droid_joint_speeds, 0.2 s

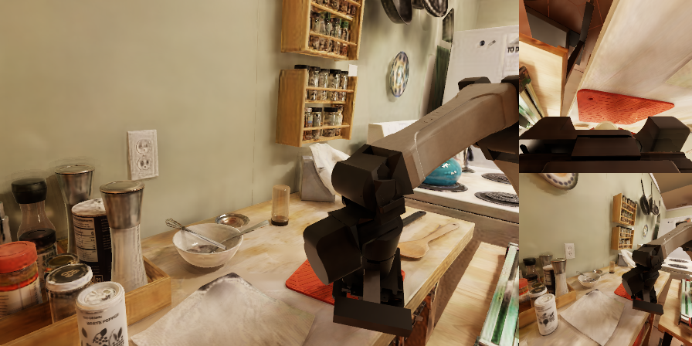R joints 62 135 108 -83 25 -50, 258 262 50, 22 -48 -85, 89 45 -2, 44. Camera 59 759 336, 66 -71 -23, -73 -68 3

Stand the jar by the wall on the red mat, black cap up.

[-0.01, 0.04, -0.06, 0.09, -0.01, 0.01, 1.00]
